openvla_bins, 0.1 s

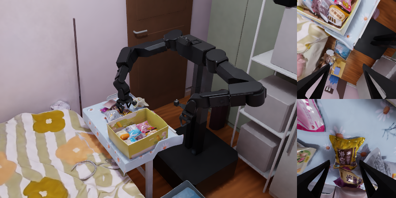R -170 73 1991, 0 83 56, -56 46 -69, 77. L 220 131 1656, -23 73 65, 47 -50 73, 84. Camera 1241, 0 -83 -56

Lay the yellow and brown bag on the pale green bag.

128 133 131 129 128 128 194 128 128 128 128 128 128 217
